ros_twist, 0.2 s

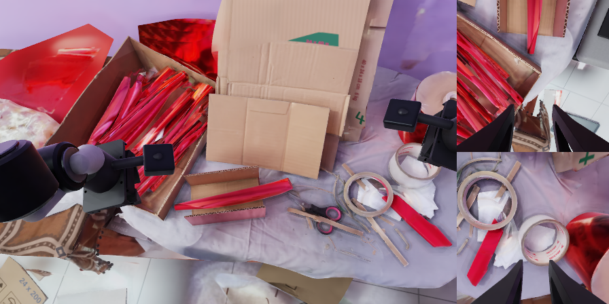R 519 -262 141, 20 8 -98, 93 -33 16, 24. L 418 231 162, 5 -13 -99, -97 -24 -2, 35. Camera 260 3 664, 42 13 -90, 8 -99 -10

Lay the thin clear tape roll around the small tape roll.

right_twist: {linear: {x: -0.062, y: 0.044, z: -0.031}, angular: {x: -0.22, y: 0.11, z: 0.55}}
right_gripper: {position: 0.026}
left_twist: {linear: {x: -0.054, y: 0.099, z: 0.027}, angular: {x: 0.06, y: 0.04, z: -0.02}}
left_gripper: {position: 0.036}
